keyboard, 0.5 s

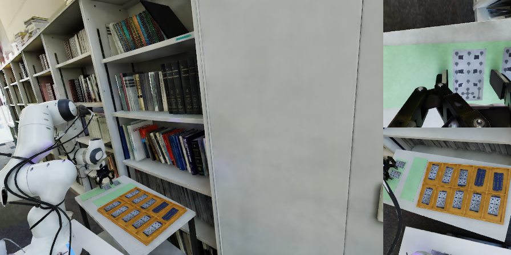R -665 657 1255, -6 100 6, 76 0 65, 60. Camera 643, -3 25 97, 99 12 0

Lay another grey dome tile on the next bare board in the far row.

> a1 s1 x30
